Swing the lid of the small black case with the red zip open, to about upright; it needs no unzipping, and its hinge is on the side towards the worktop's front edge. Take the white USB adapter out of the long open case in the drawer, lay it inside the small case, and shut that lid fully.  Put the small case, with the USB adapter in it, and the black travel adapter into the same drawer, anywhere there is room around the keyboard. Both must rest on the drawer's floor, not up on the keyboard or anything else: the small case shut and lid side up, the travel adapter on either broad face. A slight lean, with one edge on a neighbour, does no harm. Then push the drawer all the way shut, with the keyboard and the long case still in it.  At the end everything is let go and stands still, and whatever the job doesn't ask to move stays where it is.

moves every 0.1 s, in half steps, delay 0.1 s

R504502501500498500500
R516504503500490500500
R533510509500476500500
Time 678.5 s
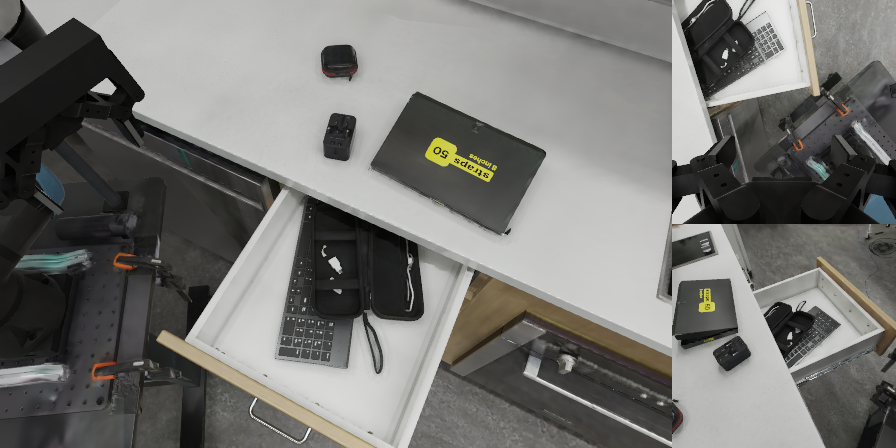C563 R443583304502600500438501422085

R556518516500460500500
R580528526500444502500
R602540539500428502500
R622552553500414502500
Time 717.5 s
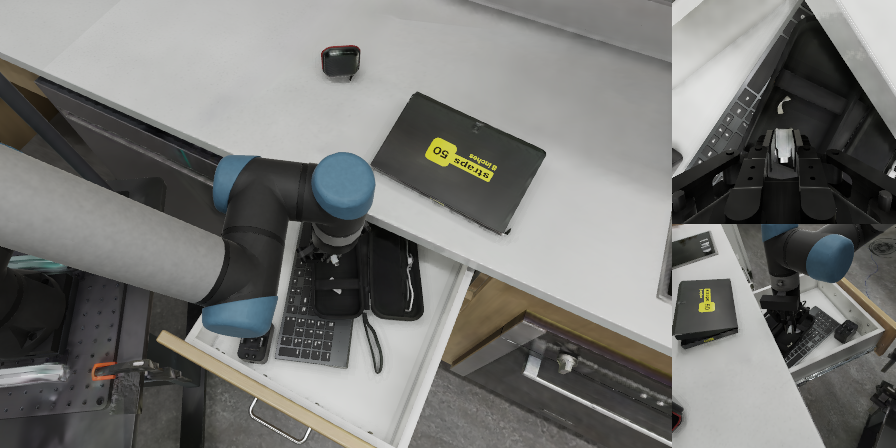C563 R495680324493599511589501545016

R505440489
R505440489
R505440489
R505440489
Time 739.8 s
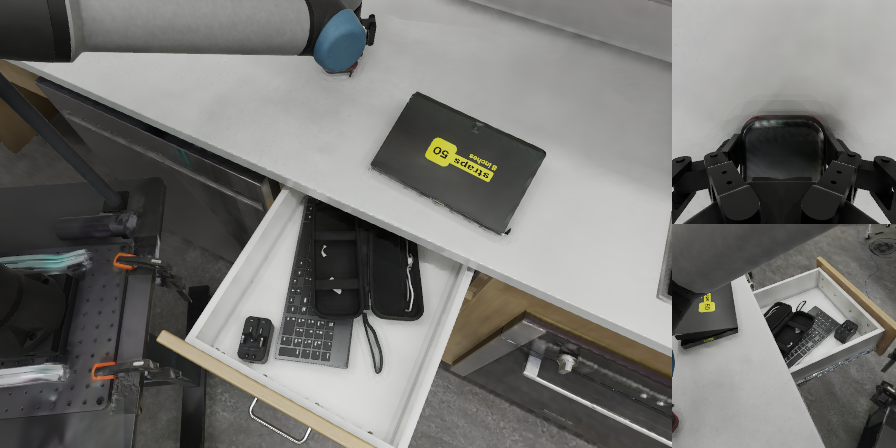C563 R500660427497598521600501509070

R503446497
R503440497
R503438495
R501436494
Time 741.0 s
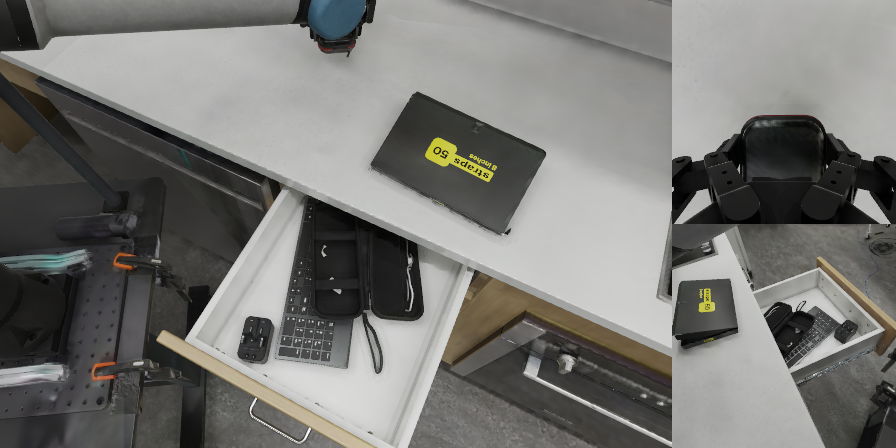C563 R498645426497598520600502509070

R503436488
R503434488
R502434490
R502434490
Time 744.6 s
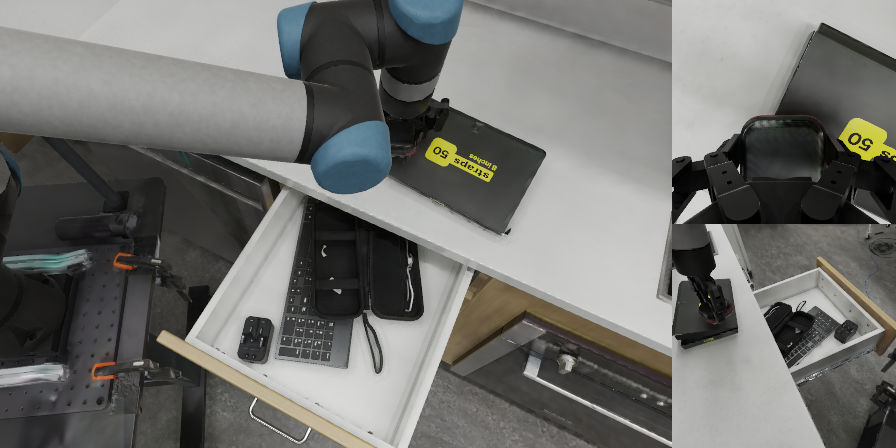C563 R524644359502598521599501487070

R508530273500522500490
R491540213500528500490
R488530281500522500490
R466538233500528498490
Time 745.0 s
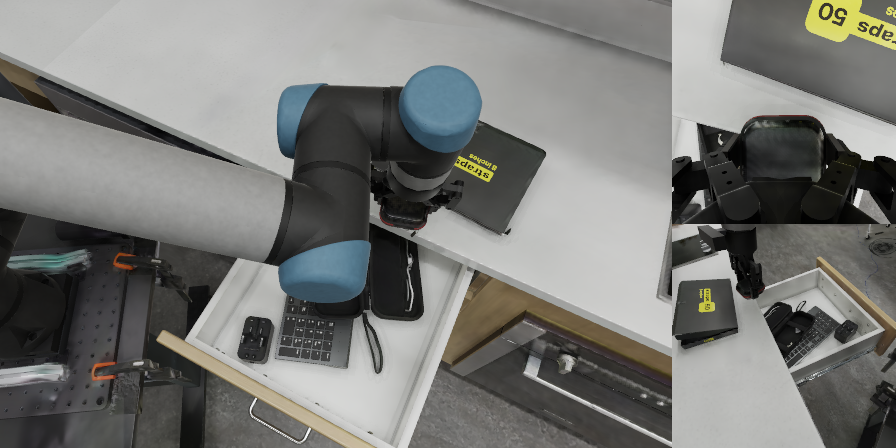C563 R525649328504598520597501476070

R470528297500520498490
R447536263500526498490
R430538249500528498490
R437530298500522498490
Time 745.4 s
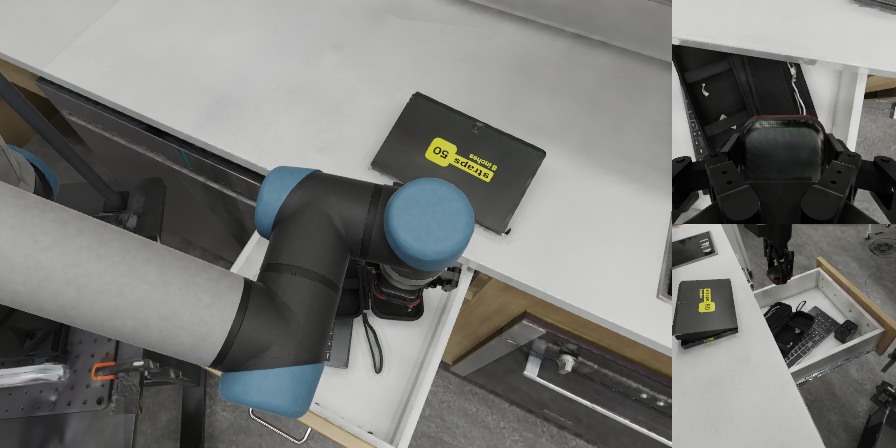C563 R522653301506598520594501467070

R428530302500522500490
R429526329500520500490
R438522362500516500490
R454514402500512500490
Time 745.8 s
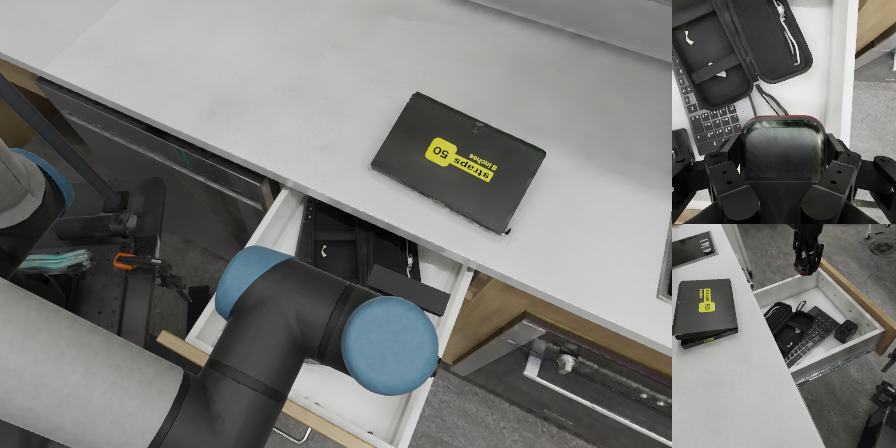C563 R513657277508598519591501458070

R470508438498506498490
R485502466
R492498482
R496498489
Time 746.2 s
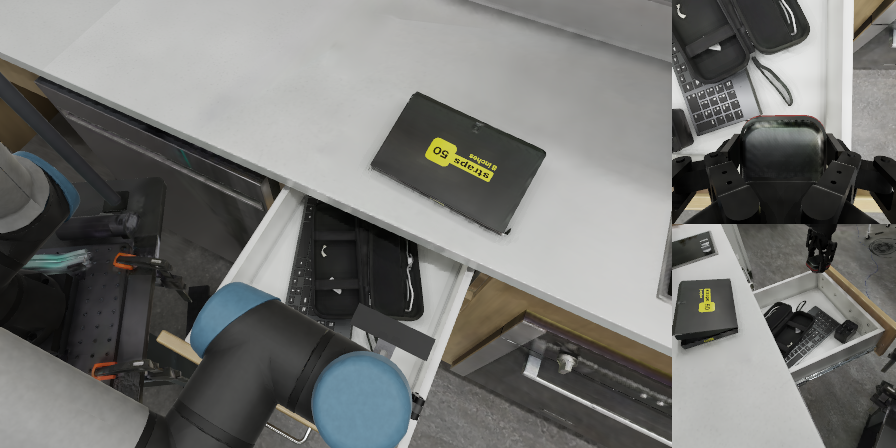C563 R509659268509598519589501455070

R497496493
R499498494
R499498496
hold
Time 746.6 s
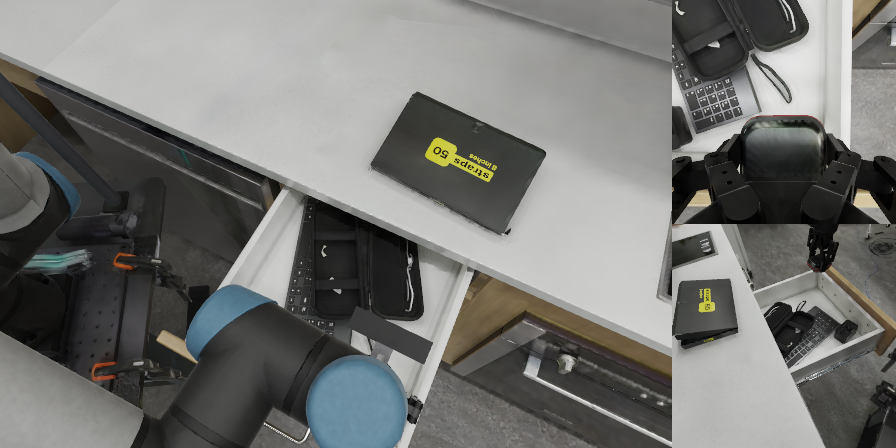C563 R509659267510598519589500455070

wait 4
R501512504
R501522504502496502490
R501532506
R503542507502492502490
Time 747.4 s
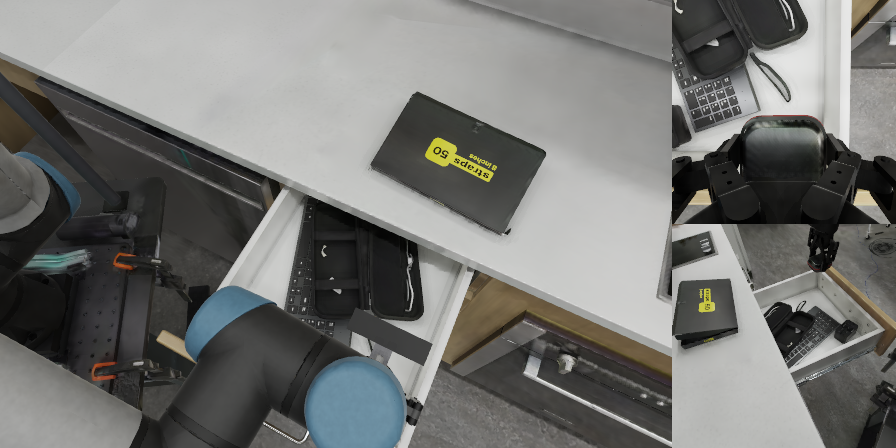C563 R509659266510598518589499455070

R502548509500492500490
R502552511500490500490
R502552511500490500490
R500554510502490500490
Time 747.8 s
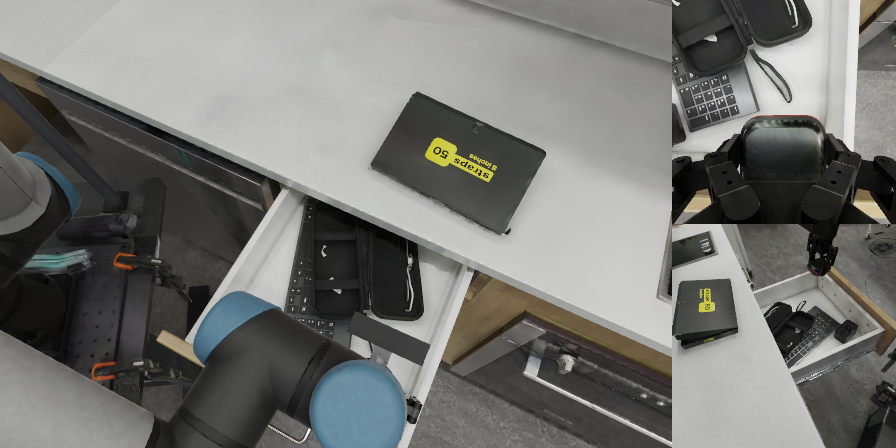C563 R509664267509598519590499457070

R500554510502492502490
R500554510502492502490
R500554510502492502490
R500554510500494502490
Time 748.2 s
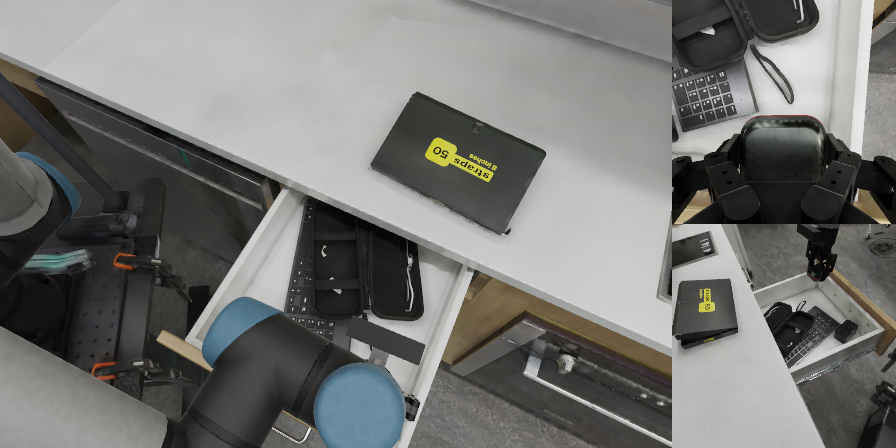C563 R509669267509598519592500460070

R500554508
R500554508500496500490
R501556506
R501556506
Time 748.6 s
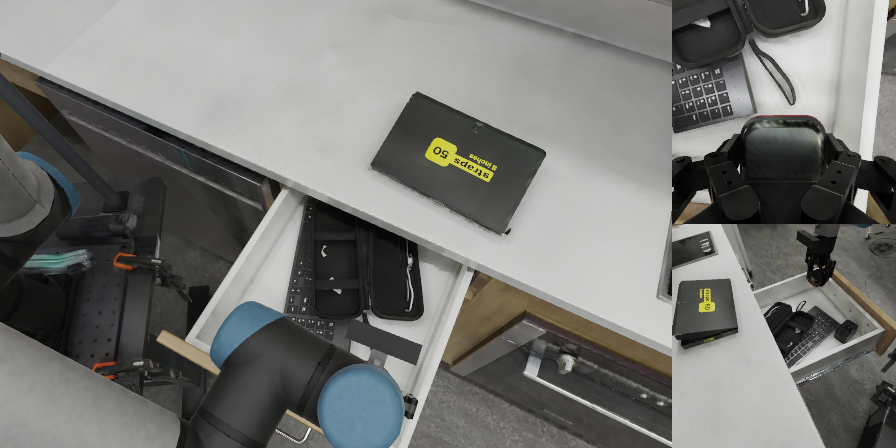C563 R509675268508598519593500462070

R501556506
R499554506
R499554506
R499554506
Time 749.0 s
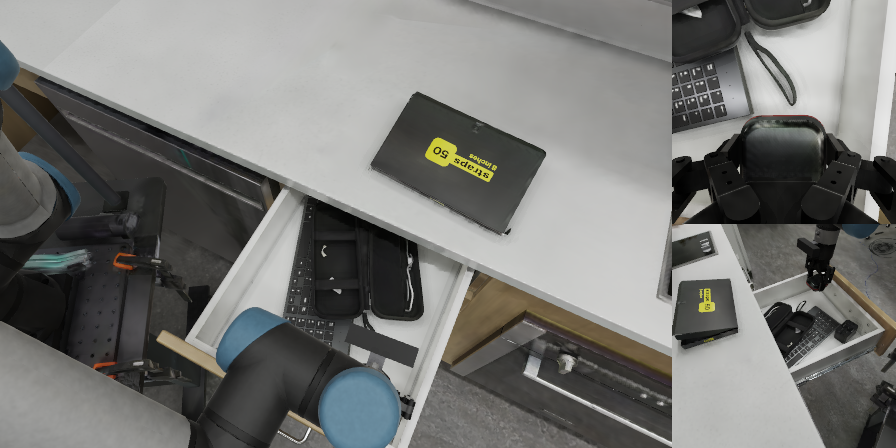C563 R509680268508598519593499463070

R499554506
R499554506
R499554506
R499554506
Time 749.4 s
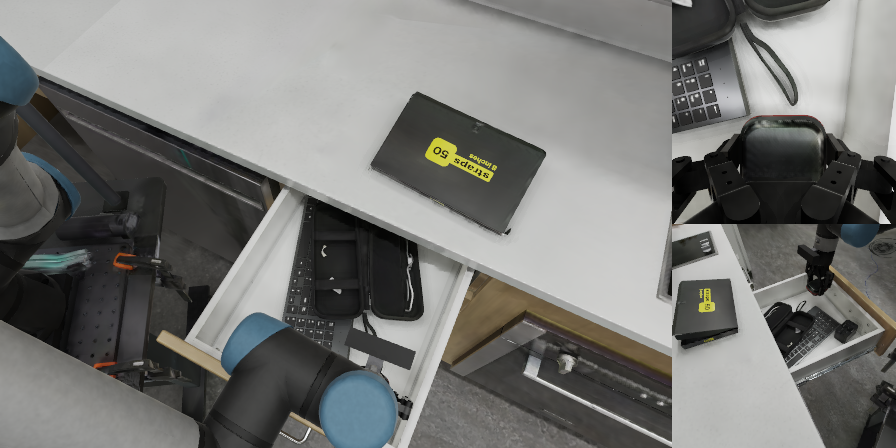C563 R509686268508598519593499463070

R499554506
R499554506
R499554506
R499554506
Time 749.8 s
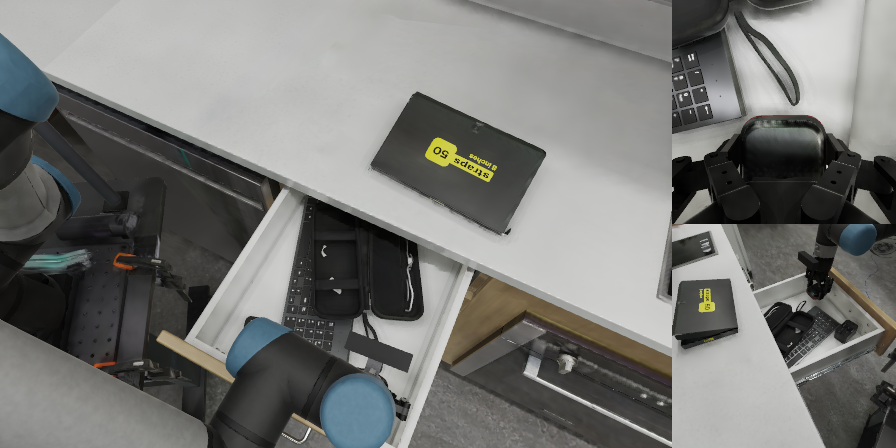C563 R509691268508598519593499463070

R499548506
R499542506
R499534506
R499526506
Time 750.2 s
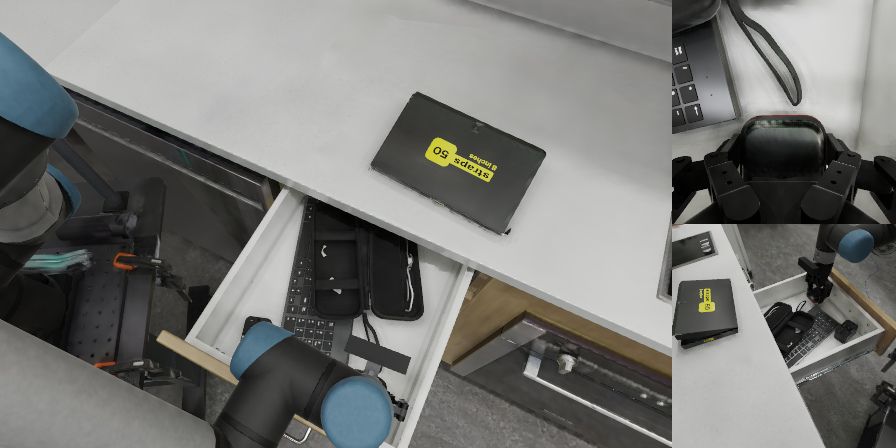C563 R509696268508598519593499463070

R499520506
R499516506
R499512506502498502514
R499510506502498502513
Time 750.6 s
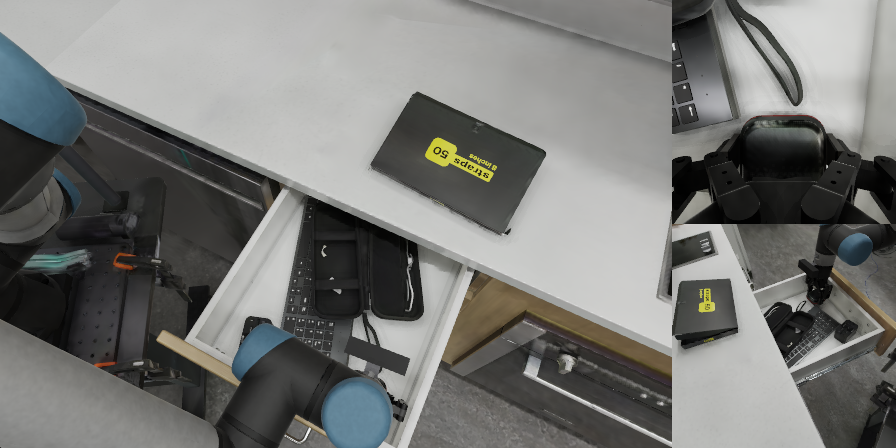C563 R509698268508598519593499463070

R499506506502498502513
R501502504502500500513
R502488502500500500513
R502474500
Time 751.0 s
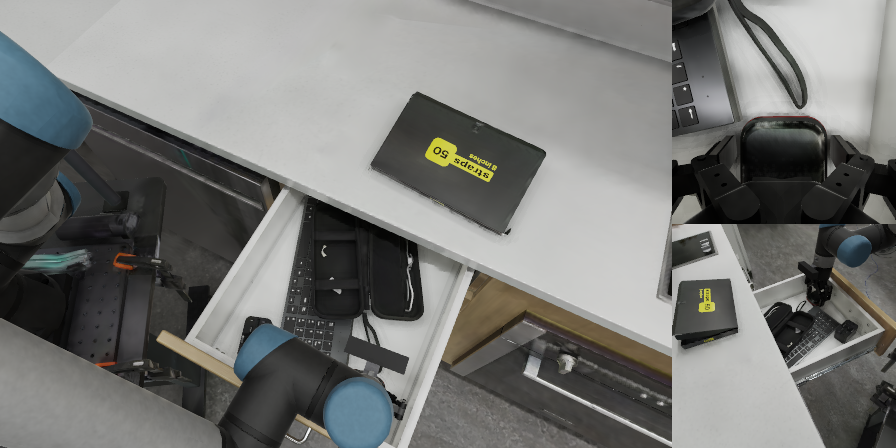C563 R509700269507598520593501464084

R502462498
R503452497
R503446497
R503442497
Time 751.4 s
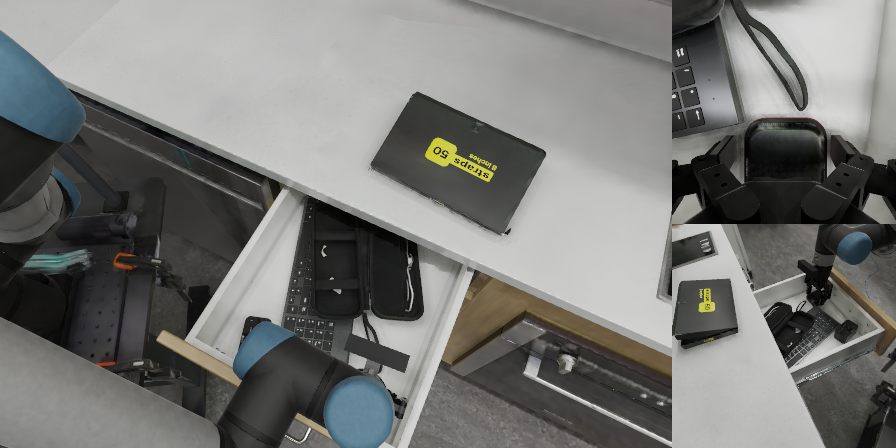C563 R509697269507598520593501464084

R503440495
R503440495
R503440495
R503440495
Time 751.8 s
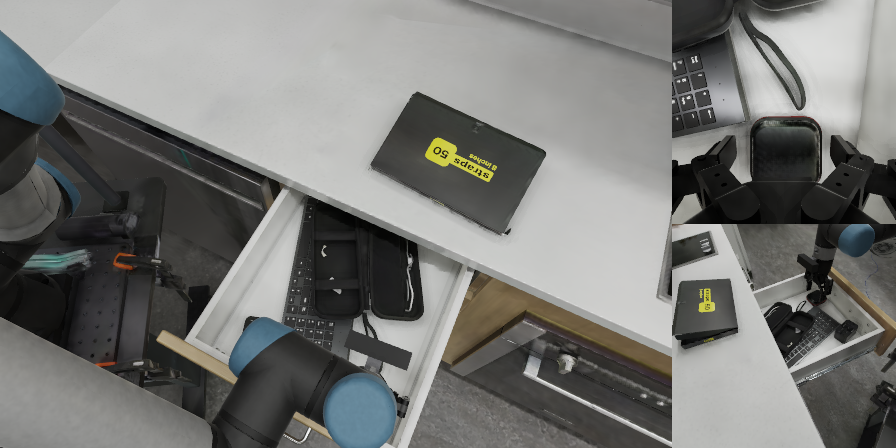C563 R509692269507598520593501464084

R503440495
R503440495
R503450495
R503462495
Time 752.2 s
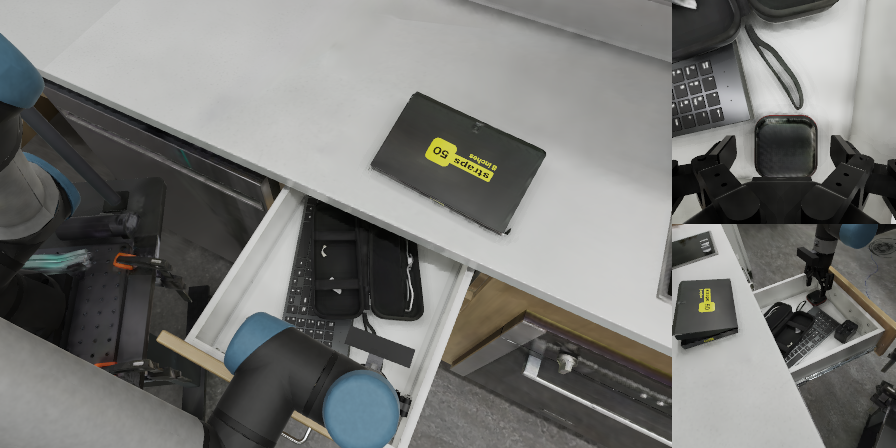C563 R509686269507598520593501464084

R503472495
R503480495
R503484497
R503488497
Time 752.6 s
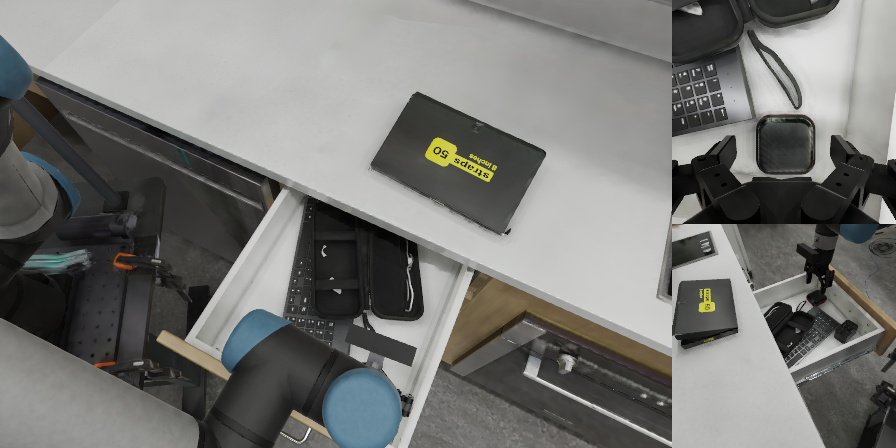C563 R509683269507598520593501464084

R503492497
R501496496
hold
hold
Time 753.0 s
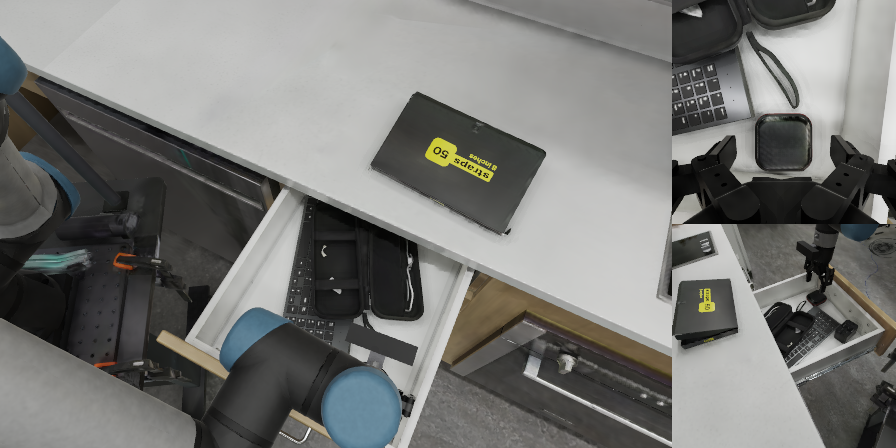C563 R509682269507598519593500463084

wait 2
R496492499
R495480497
R493468496
R491460496
R489454495
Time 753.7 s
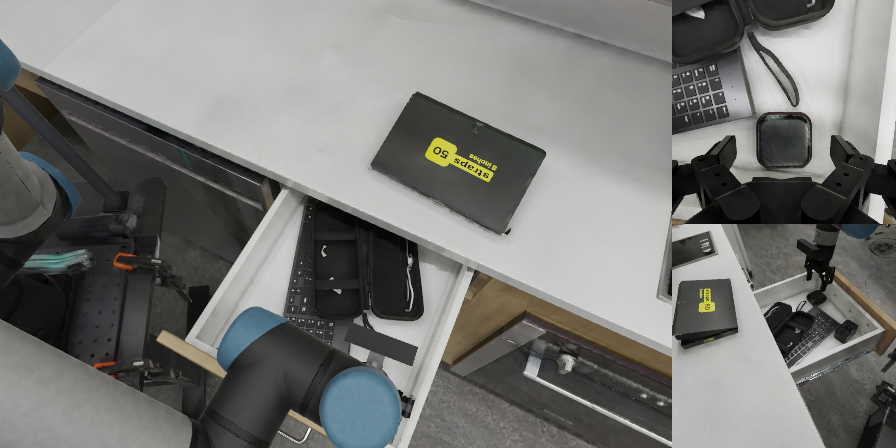C563 R509680268507598519593500463084

R489454495
R487452493
R487454493
R486454491
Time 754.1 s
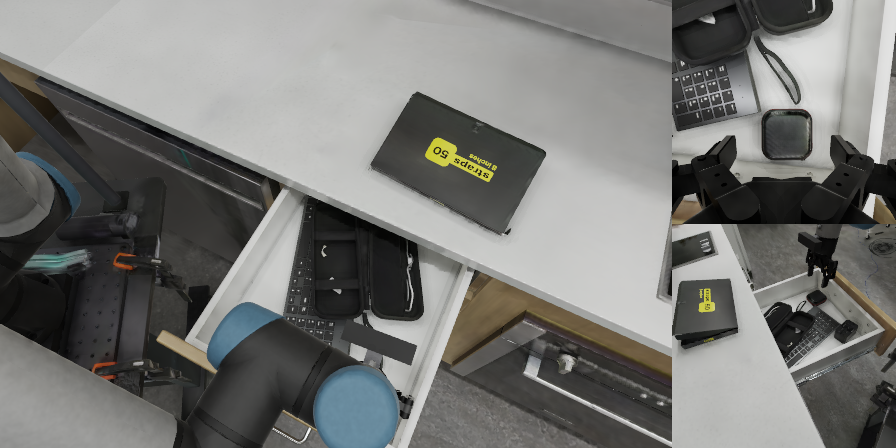C563 R507674268507598519593500463084

R482454490
R478458487
R474460486498502502500
R468468485498502502492
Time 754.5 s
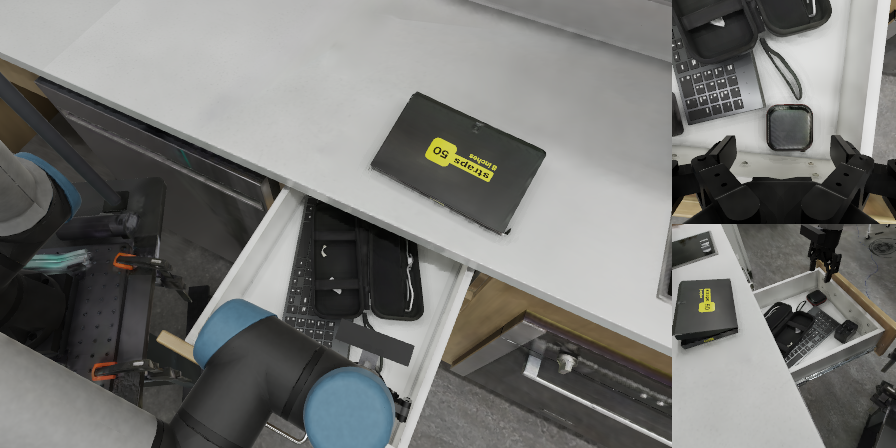C563 R506669266508598519593500463084

R463474484495502503492
R459480481495502503489
R457486480495502503489
R455492480495502503489
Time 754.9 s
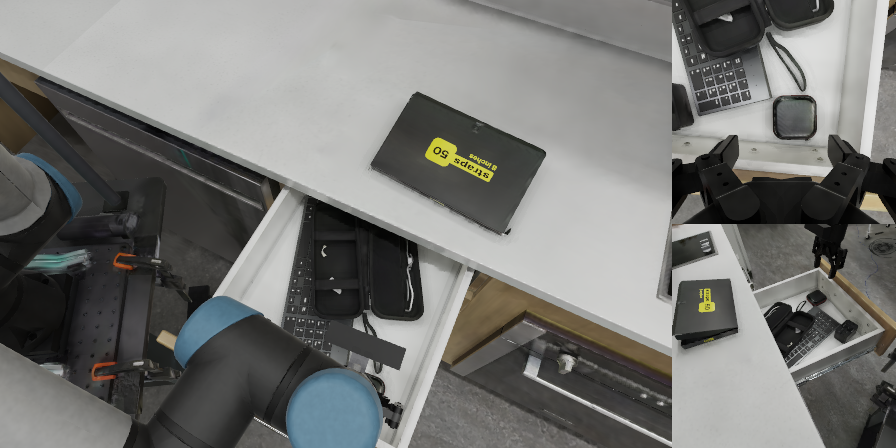C563 R502665264507598517593500462078

R453496480495504503493
R452500477493504505487
R452502477493504505488
R452502477493504505490
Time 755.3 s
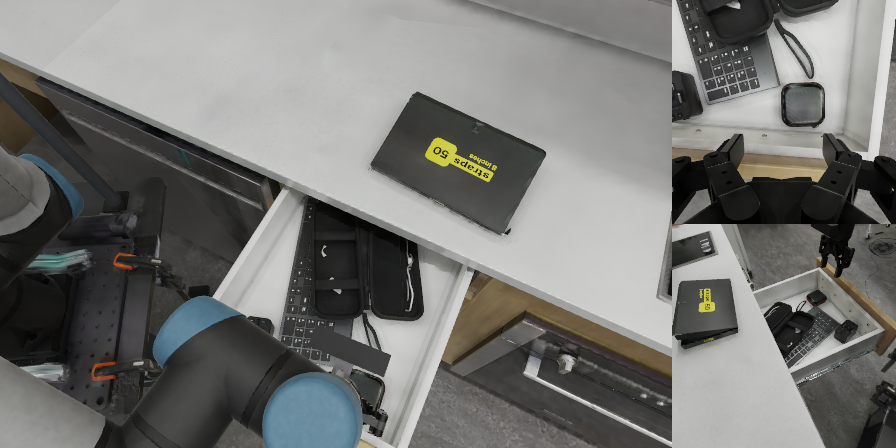C563 R497664261506599515592500461070

R454502478493502505492
R454502478493502503484
R454502478493502503488
R454502478495504503488
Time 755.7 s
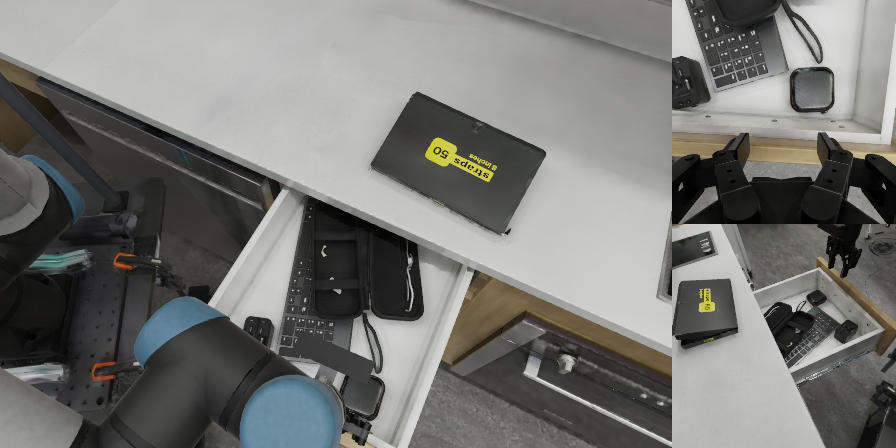C563 R492664259505599512591500460061

R452502477495504503488
R452502477495504503494
R453504480493504503500
R453504480493504505500
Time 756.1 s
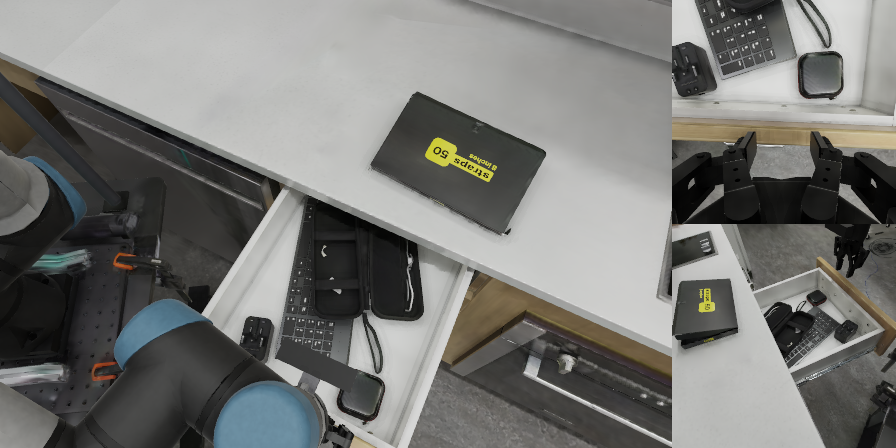C563 R486664256504599509591500458049

R453504480493504505500
R453504480493502505493
R454504478493502503493
R456508478495502503489
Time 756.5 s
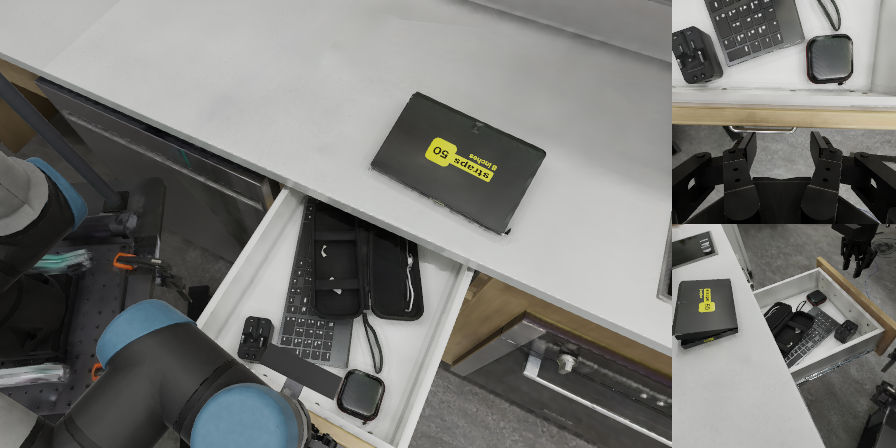C563 R481664253503600506590500457049

R456512478495502503489
R457516480495504503489
R457522480495504503493
R461526483495504503492
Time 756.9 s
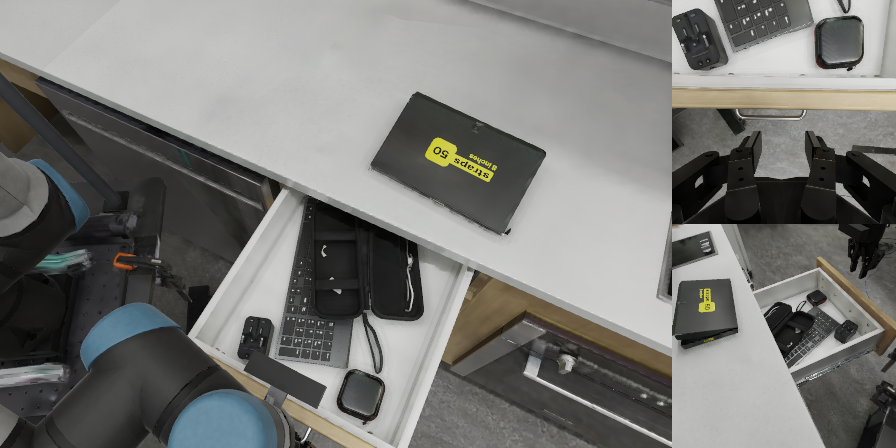C563 R476665250502600504590500455039

R463532484495502503494
R468538487495502503494
R472542490
R477548493
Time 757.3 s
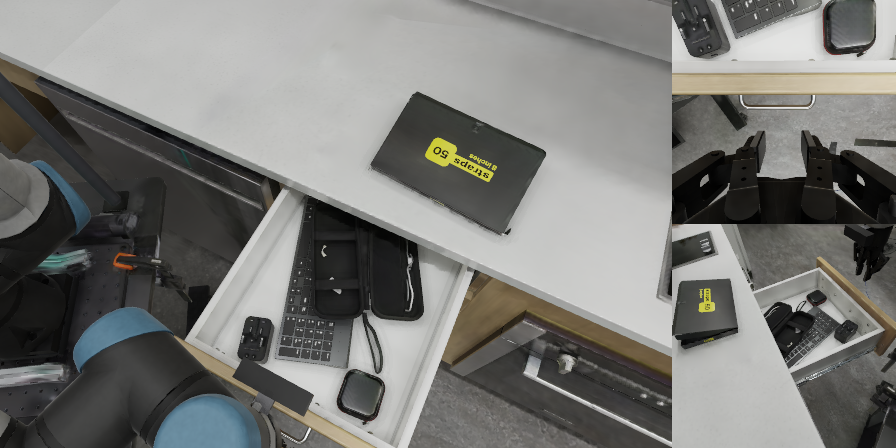C563 R472668248501600501589500454033

R482552496
R486554497
R490556500
R492556500
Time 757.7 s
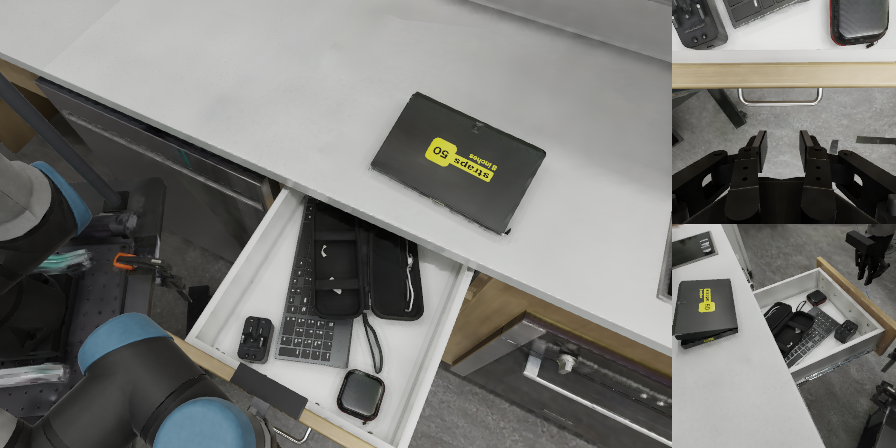C563 R470673247501600500589499454030

R493556503
R495558503
R495558503
R495558503
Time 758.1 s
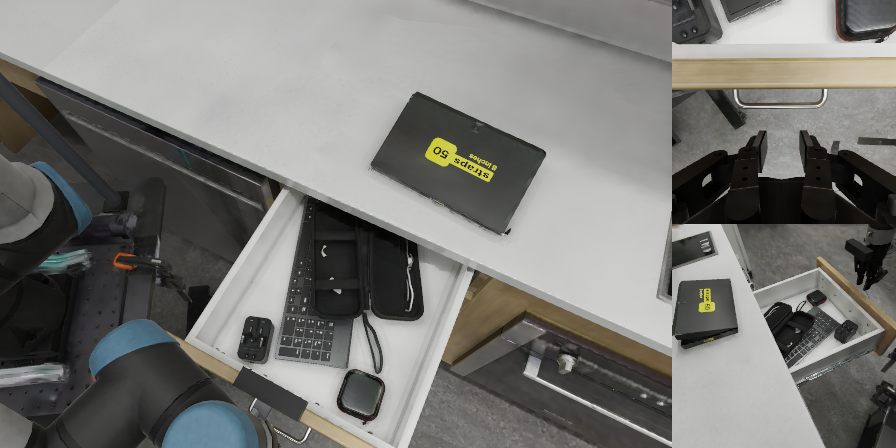C563 R470679246501600500589499454030

R495558505
R495556505
R495556505
R496554509
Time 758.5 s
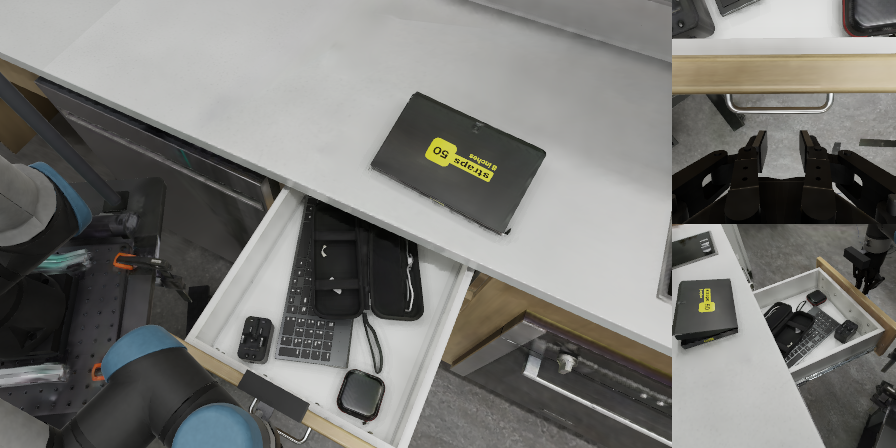C563 R470685246501600500589499454030

R499554514
R505544524
R509534533
R513524542
